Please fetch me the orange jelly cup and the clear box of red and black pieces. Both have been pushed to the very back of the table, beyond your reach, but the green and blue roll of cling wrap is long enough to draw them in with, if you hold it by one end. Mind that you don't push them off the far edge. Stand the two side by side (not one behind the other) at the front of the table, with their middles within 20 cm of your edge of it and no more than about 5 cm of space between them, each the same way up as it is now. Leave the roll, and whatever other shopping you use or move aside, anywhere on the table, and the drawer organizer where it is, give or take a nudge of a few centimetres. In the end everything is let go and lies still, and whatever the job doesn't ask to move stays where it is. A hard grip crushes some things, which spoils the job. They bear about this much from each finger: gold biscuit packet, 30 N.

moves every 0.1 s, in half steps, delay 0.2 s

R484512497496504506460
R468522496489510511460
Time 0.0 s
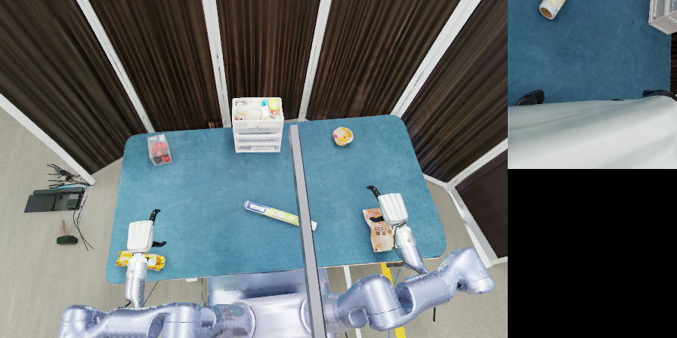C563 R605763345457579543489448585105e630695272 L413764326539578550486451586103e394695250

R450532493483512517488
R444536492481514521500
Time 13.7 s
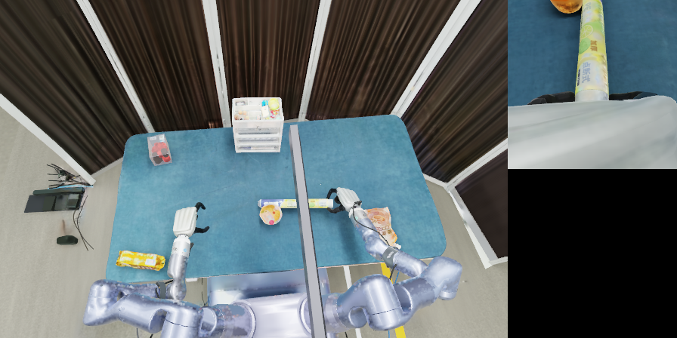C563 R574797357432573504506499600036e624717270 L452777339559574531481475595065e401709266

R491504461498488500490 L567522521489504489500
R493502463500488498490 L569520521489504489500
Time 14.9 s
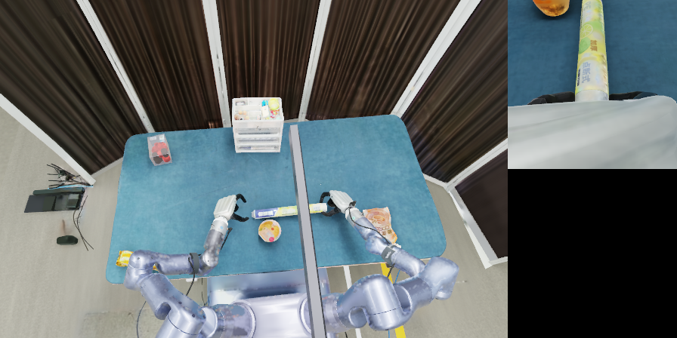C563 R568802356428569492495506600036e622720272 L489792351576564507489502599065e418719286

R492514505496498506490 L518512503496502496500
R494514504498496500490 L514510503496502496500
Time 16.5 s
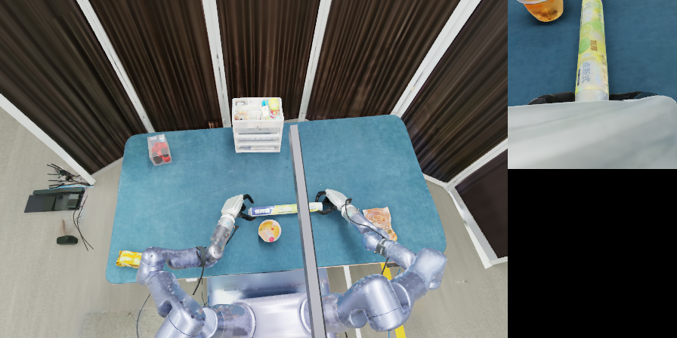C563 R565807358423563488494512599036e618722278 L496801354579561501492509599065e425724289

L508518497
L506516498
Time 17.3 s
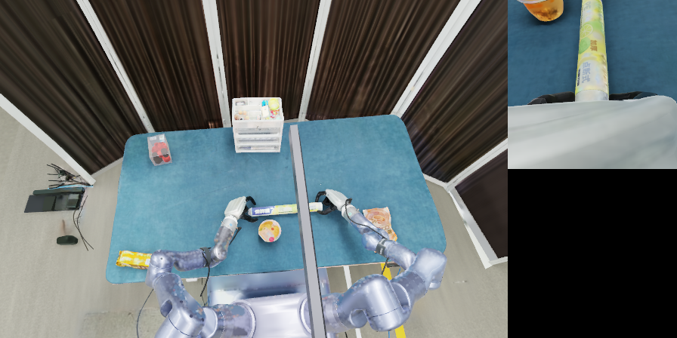C563 R565807358423563488494513599036e618722278 L498808354579561501492509599065e430728287

hold
hold
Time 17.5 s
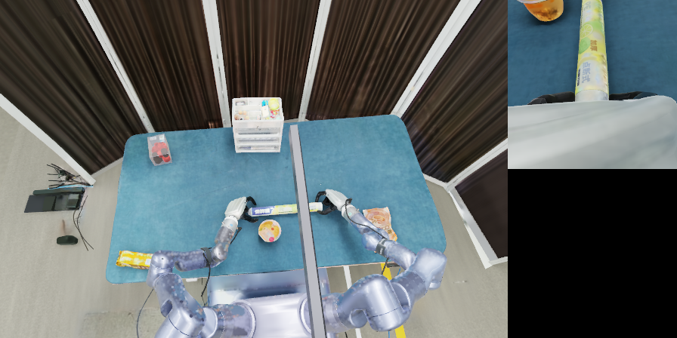C563 R565807358423563488494513599036e618722278 L498808354579561501492509599065e430728287

L500502498500502500460
L500502498500502500460
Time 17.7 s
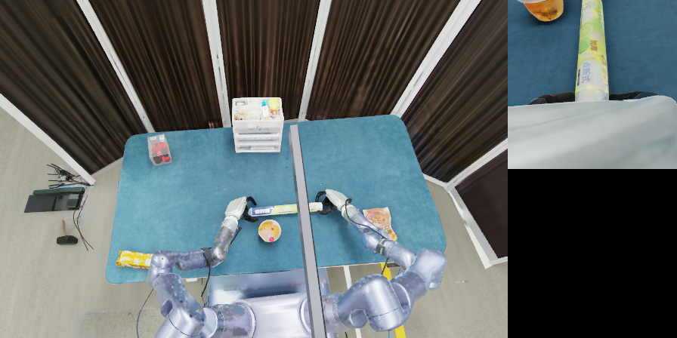C563 R565807358423563488494513599036e618722278 L498808354579561501492509599065e430728287

L500500500500502500463
L500500500500502500469
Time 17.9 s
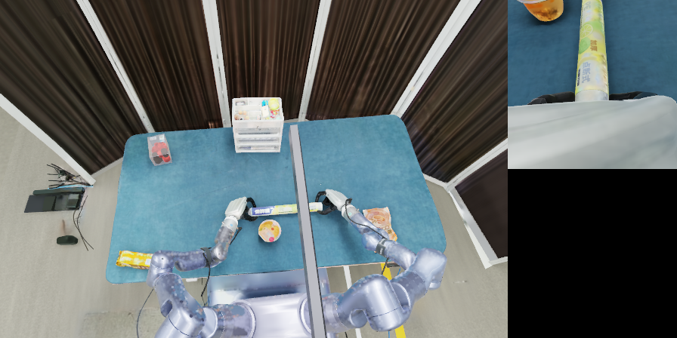C563 R565807358423563488494513599036e618722278 L498808354580561500493509599035e430728287

L498500500500500500469
L500502498500500500469
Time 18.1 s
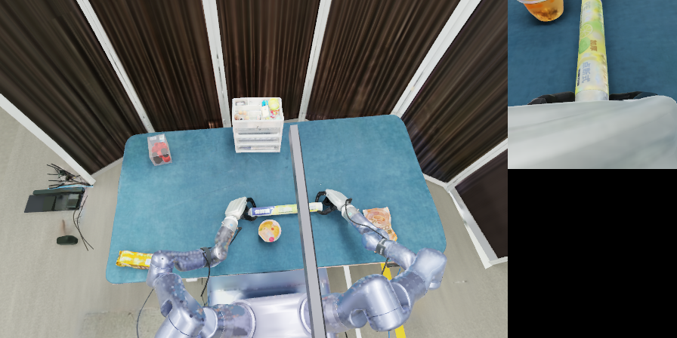C563 R565807358423563488494513599036e618722278 L498808354580560500493509599035e430728287

L500476500
L502452500502498502490
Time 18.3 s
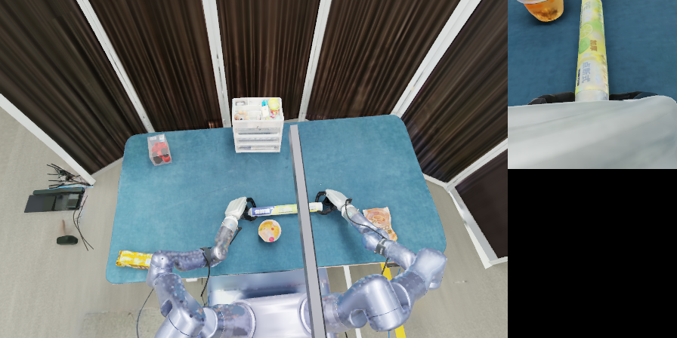C563 R565807358423563488494513599036e618722278 L498808354580560500493509599035e429728288

L508432503
L512424503
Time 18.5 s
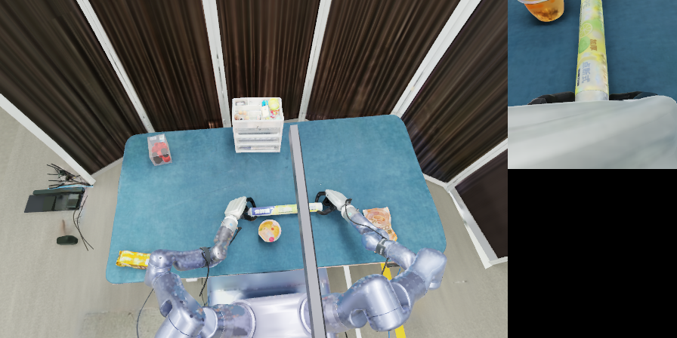C563 R565807358423563487494513599036e618722278 L498805354579562500493509599036e428726288

L508452505
L504484504
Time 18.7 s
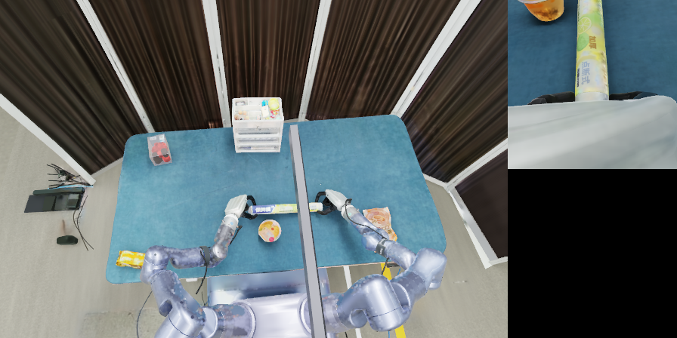C563 R565807358423563487494513599036e618722278 L499796354578562501493508599036e426722291

hold
hold
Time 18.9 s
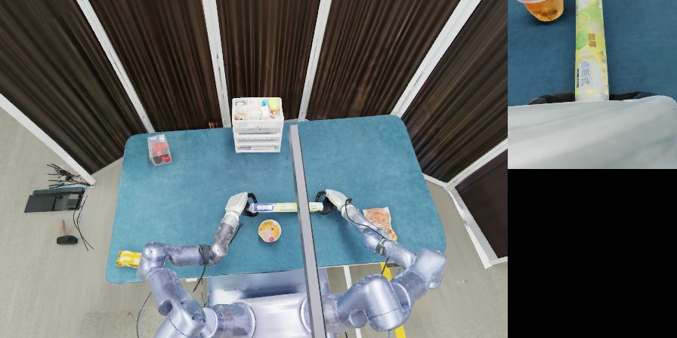C563 R565807358423563488494513599036e618722278 L500795354579562501493508599036e425720291

R500500500500500500534
R500500500500500500534
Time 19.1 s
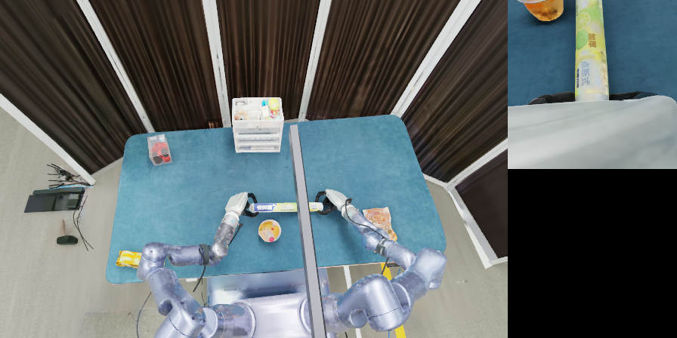C563 R565807358423563488494513599036e618722278 L500795354579562501493508599036e425720292

R500500500500500500523
R498500500500500500507
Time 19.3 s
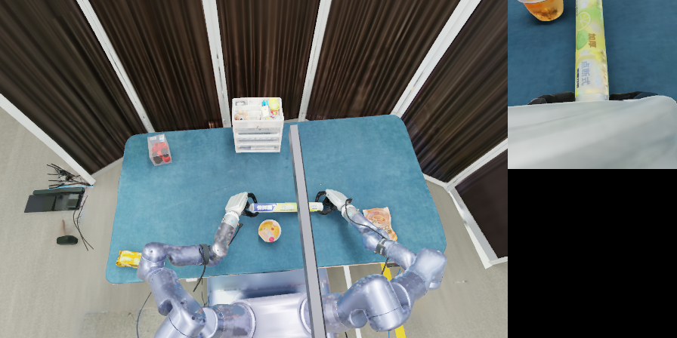C563 R565807358423563488494512599055e618722278 L500795354579562501492508599036e425720292

hold
hold
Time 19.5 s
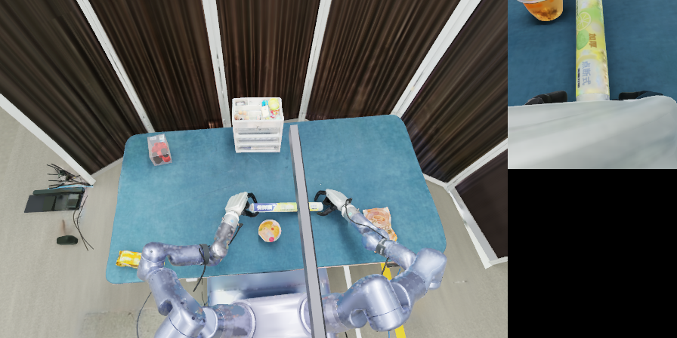C563 R566807359424563488494512599058e618722278 L500795354579561501492508599036e425720292

R496502498
R510476499 L476500498498490500490
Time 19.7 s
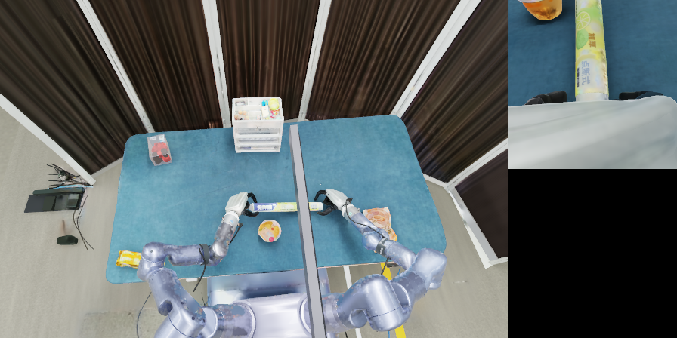C563 R565807359423563488495512599058e618722278 L500794354579561501492508599036e425720292

R524450500 L450500494498484500490
R542436507 L430502493498478502490
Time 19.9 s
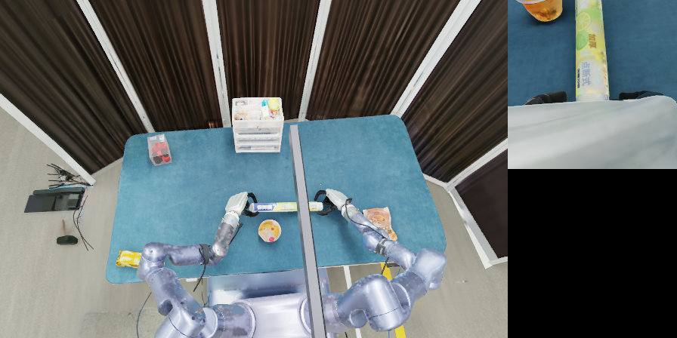C563 R565806358423563487494513599058e619721277 L499794354579561503490509599036e424720291

R546440505 L426502491498476502490
R544444505 L433504489498476500490
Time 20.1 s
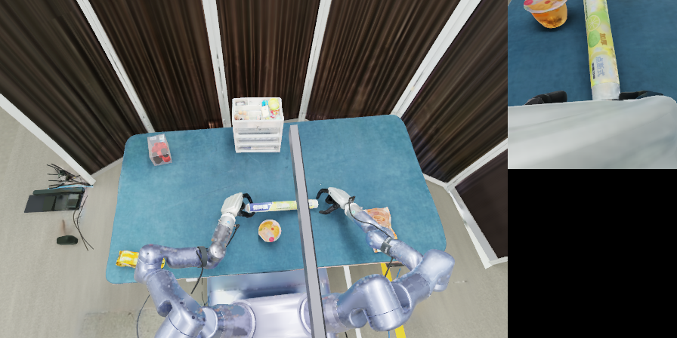C563 R568801358423562488494512599058e622718276 L494794354579561507484509598036e423720289

R544450503 L431506487498476500490
R544450505 L429504485498476500490
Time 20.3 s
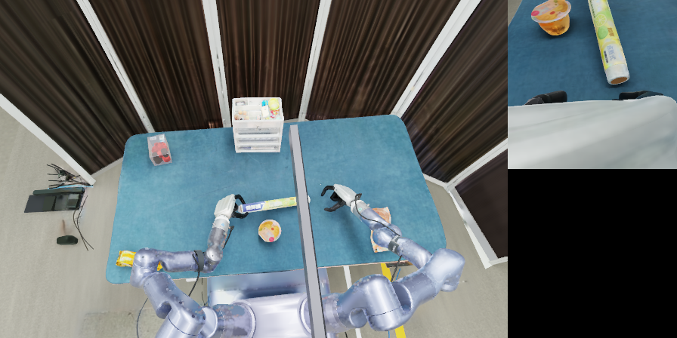C563 R573793359422561488495513599058e625710276 L485794353578561515474510596036e419721286

R542454507502496494500 L431502487498476500490
R524474504504496494500 L433502487498476500490
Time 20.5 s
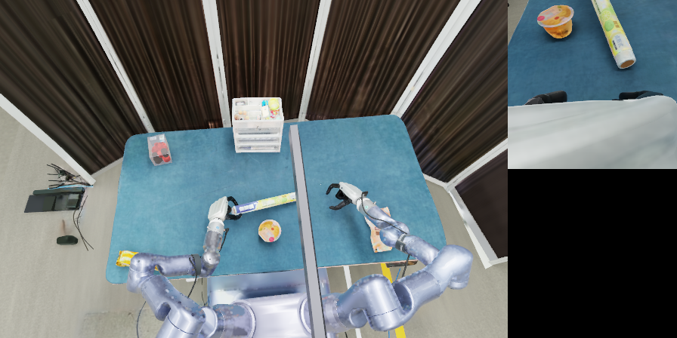C563 R577788359422561488496514599058e627703278 L478794351577561522465511593036e417721283

R506492502502496496500 L431504485496474500490
L433504487498476500490
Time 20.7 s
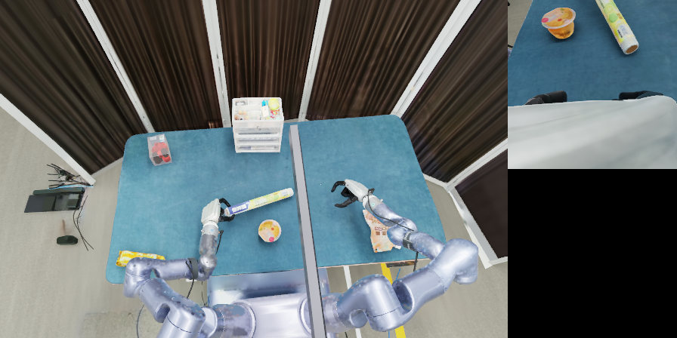C563 R580785360423563488495512599058e628698279 L471794350575560528458511590036e415722280

L433502487498476500490
L431500485498476500490
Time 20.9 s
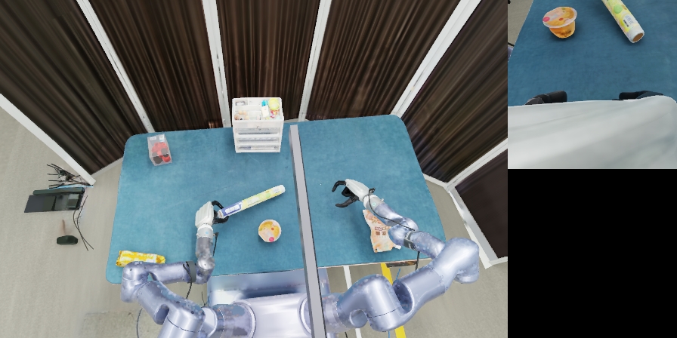C563 R580785359423563487494513599058e628698279 L464794349572561534449512585036e413722277

L435500485498476500490
L433502485498476500490
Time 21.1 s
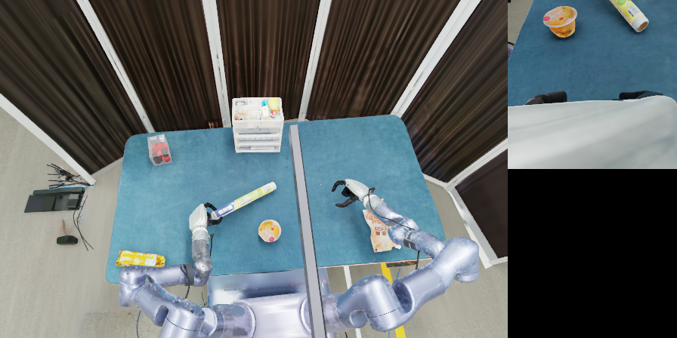C563 R580785359423563487494513599058e627697280 L457794347569561540442513581036e412722274

L431502483498474498490
L433502485498476498490
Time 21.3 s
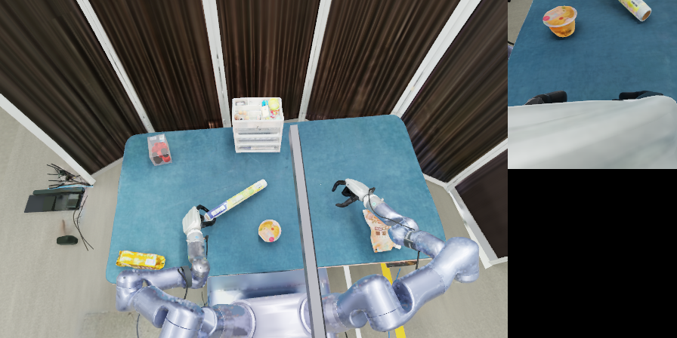C563 R580785360423563487494513599058e627697280 L452794346566561544437513577036e410722273

L437502484498476500490
L433502483498474500490
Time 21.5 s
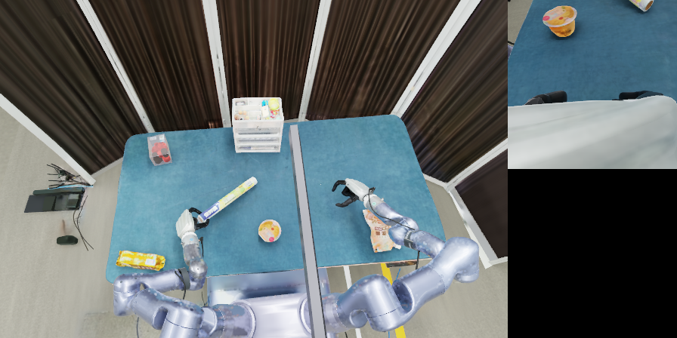C563 R580785360423563487494513599058e627697280 L444794344562560551429515569036e409722269

L435502483498476498490
L435502483498476498490
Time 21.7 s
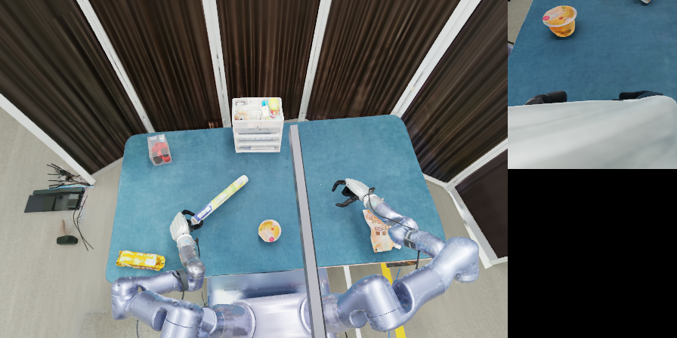C563 R580785360423563487494513599058e627697280 L437794343557560556423515562036e408722267

L431500483498474500490
L435502483500476500490
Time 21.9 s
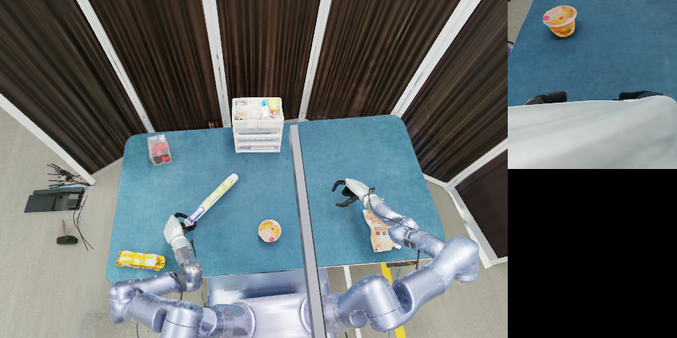C563 R580785360423563487494513599058e627697280 L432794342554560559420516557036e407721266

L433502485500476498490
L431502485498474498490
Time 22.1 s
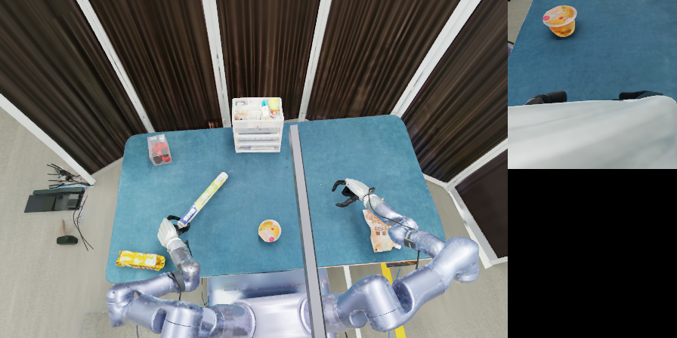C563 R580785360423563487494513599058e627697280 L424794340547560565414516548036e406721263

L435500485498476500490
L435502487498476500490
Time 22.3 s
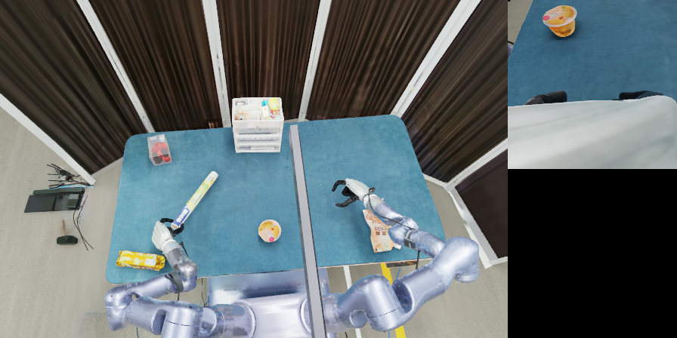C563 R580785360423563487494513599058e627697280 L417794338542560569410518539036e405721262

L429502487498474498490
L433502487500476498490
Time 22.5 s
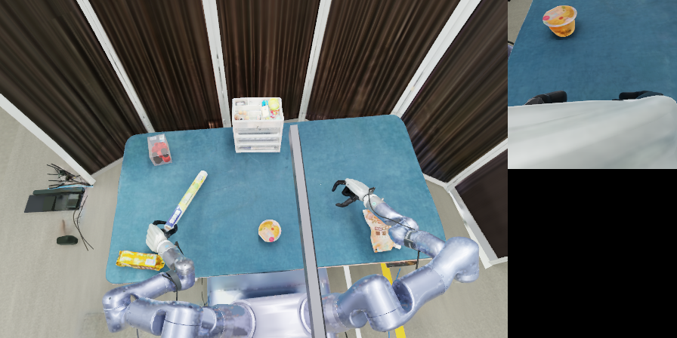C563 R580785360423563487494513599058e627697280 L411794337536560571407518532036e405720261

L434502491500476498490
L432502495498474498490
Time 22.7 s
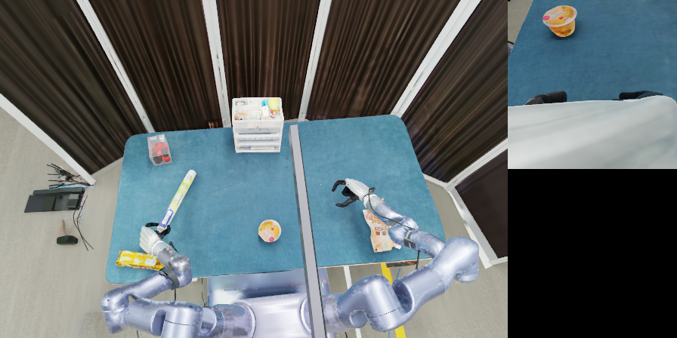C563 R580785360423563487494513599058e627697280 L405794336531560574405519525036e404720260

L436502498498476498490
L438502502500478498490
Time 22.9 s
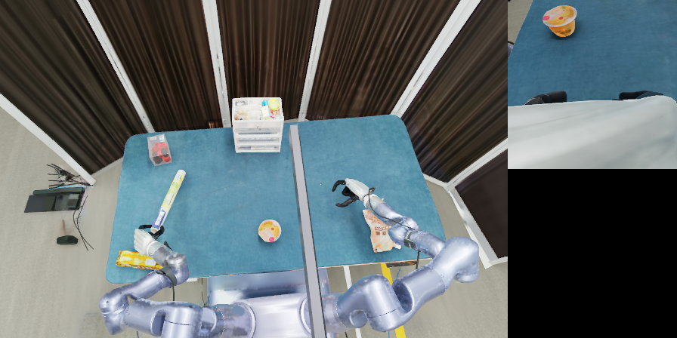C563 R580785360423563487494513599058e627697280 L396794335523560577403520514036e404719260

L439502506500478498490
L443502506500480498490
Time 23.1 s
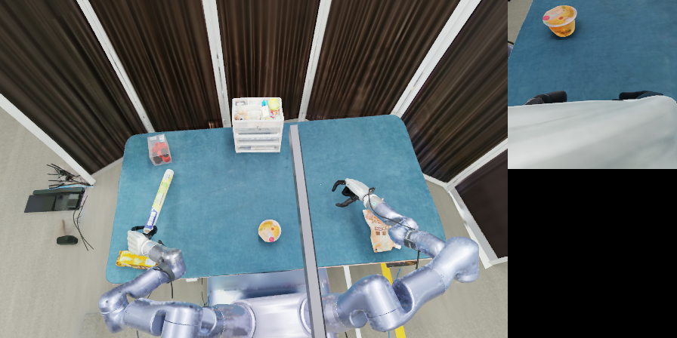C563 R580785360423563487494513599058e627697280 L391795335518560578402520508036e404719261

L464502505500488498490
L472502506500490500490
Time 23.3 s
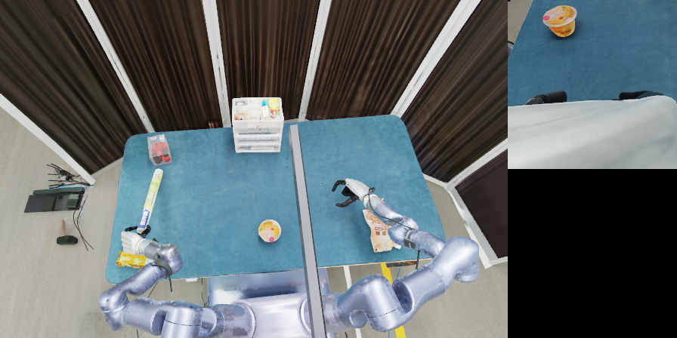C563 R580785360423563487494513599058e627697280 L384795336511559580402521498036e404719262

L475502510500490500490
L479504511500492498490
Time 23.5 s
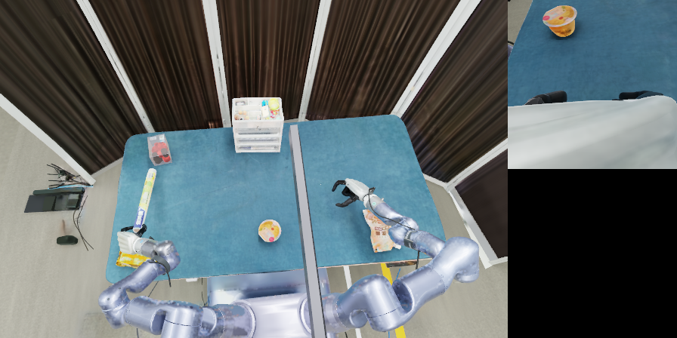C563 R580785360423563487494513599058e627697280 L381795337509559580402521495036e404719263

L483504507500494498490
L486504505
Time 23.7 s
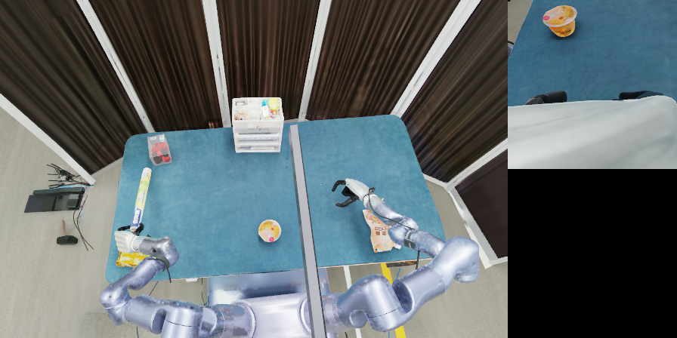C563 R580785360423563487494513599058e627697280 L378795338506559581403521492036e405719264

L488504505500496498490
L490504505
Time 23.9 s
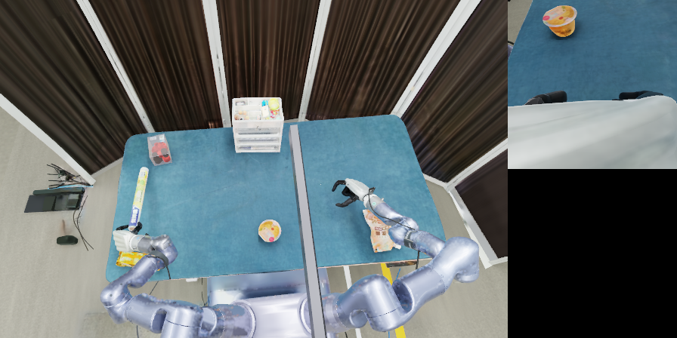C563 R580785360423563487494513599058e627697280 L377795338505559581403522490036e405719265

L488502503500496500490
L490502503500496500490
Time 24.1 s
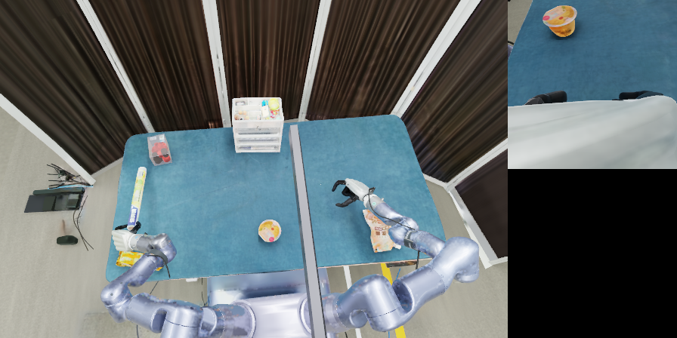C563 R580785360423563487494513599058e627697280 L375795339503558581403522488036e405719266

L496502502
hold
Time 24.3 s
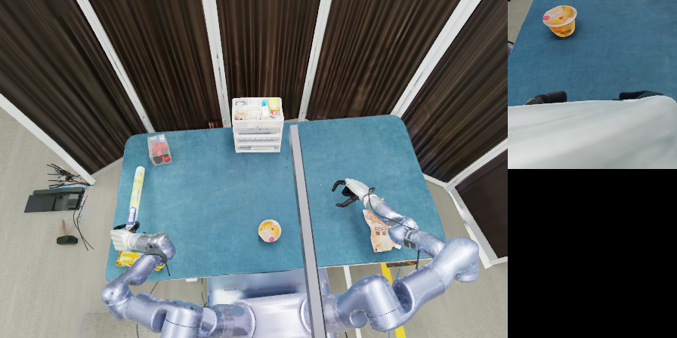C563 R580785360423563487494513599058e627697280 L374795339502558581403522486036e405719266

hold
hold
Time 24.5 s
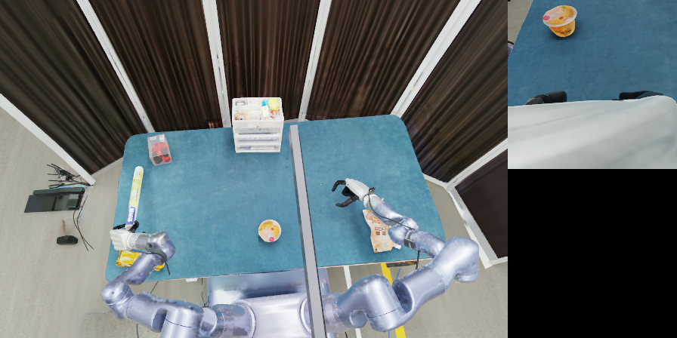C563 R580785360423563487494513599058e627697280 L373795340502558581404522486036e406719266

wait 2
L502504524500498498490
L502504550500496496490
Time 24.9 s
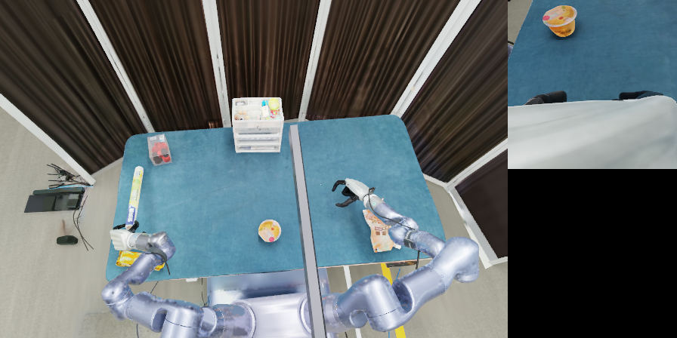C563 R580785360423563487494513599058e627697280 L373795340502558581404522486036e406719267

L507500569
L507500573502498496490
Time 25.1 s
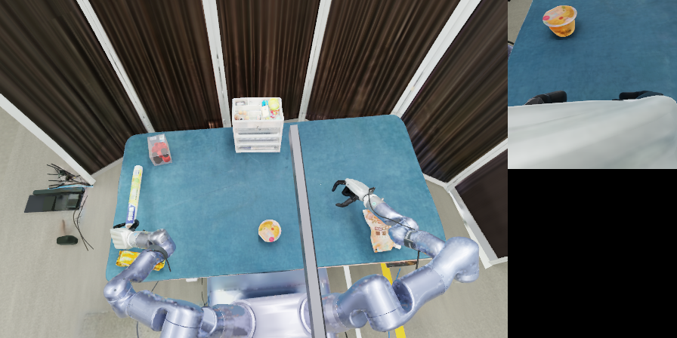C563 R580785360423563487494513599058e627697280 L373796343501558581404523485036e407719270

L508500559
L508498559
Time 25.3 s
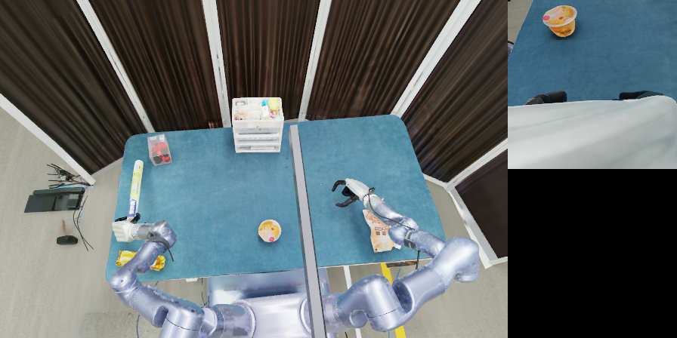C563 R580785360423563487494513599058e627697280 L374796351501558581404524484036e411719277

L505500567
L508498555
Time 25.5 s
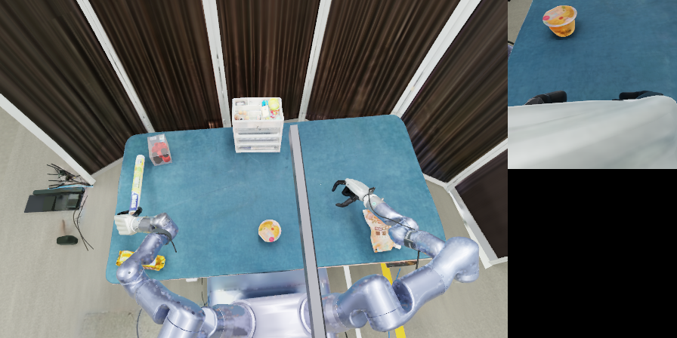C563 R580785360423563487494513599058e627697280 L374796356501558581404525484036e414719281

L515498547
L511500547
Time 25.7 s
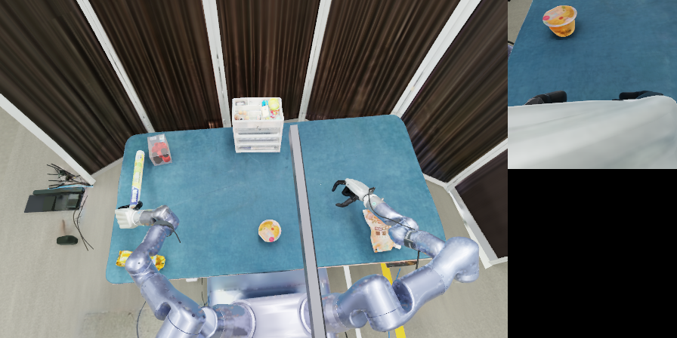C563 R580785360423563487494513599058e627697280 L374796362501558581404525484036e419719286

L523498544502504500490
L530500532502508502490
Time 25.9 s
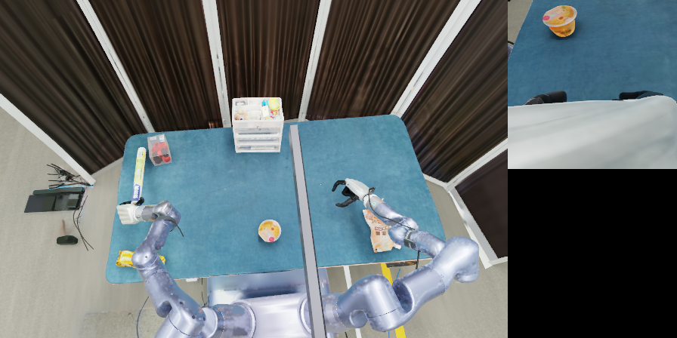C563 R580785360423563487494513599058e627697280 L375796366501558581404525483036e423719290

L517502515502512506490
L513500513501516508490
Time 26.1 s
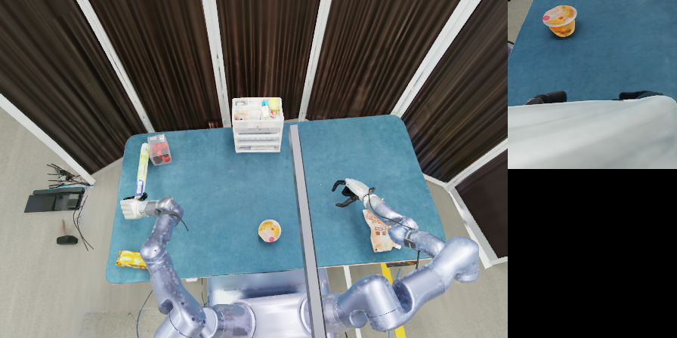C563 R580785360423563487494513599058e627697280 L378796370503558582404525486036e427719293

L511502511501520510490
L509500511501524510490
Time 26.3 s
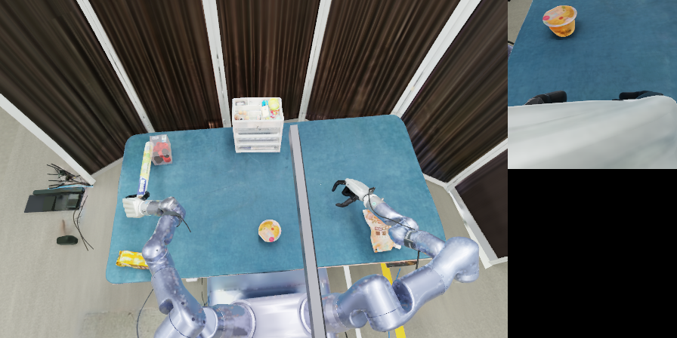C563 R580785360423563487494513599058e627697280 L380796372506557582403522492036e427720293

L511502511501528510490
L509500511501528510490
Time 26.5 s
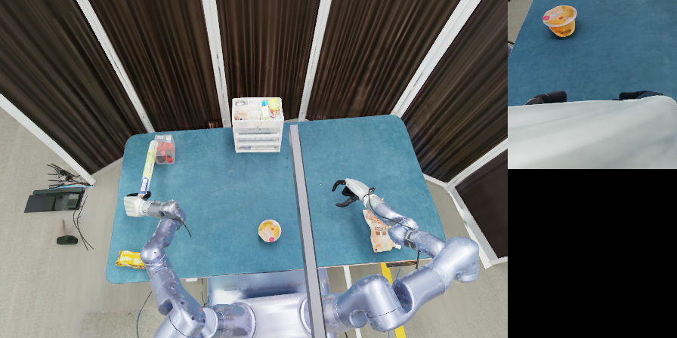C563 R580785360423563487494513599058e627697280 L382797373511557581402519500036e425721291

L511500511501532510490
L513500513503534508490
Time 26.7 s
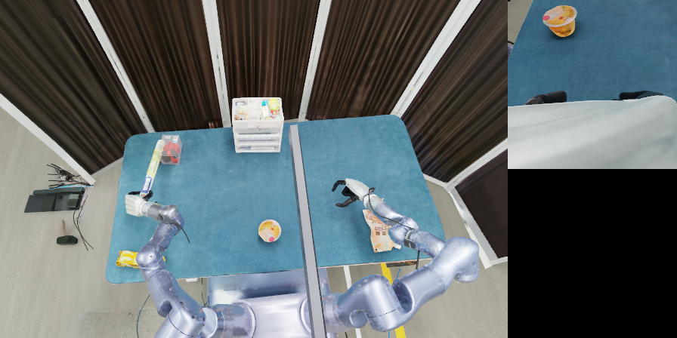C563 R580785360423563487494513599058e627697280 L383797374517557580402515510036e422721288

L515500511503536508490
L517500509501536508490
